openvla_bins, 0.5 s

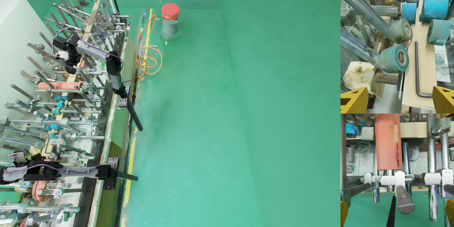R -668 -325 1090, -47 36 80, 3 -90 43, 93. L -903 267 1033, -14 -54 83, 99 -11 10, 61. Camera 2034, 0 -42 -91

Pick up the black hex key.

128 128 128 128 128 128 255 130 127 138 129 120 151 149
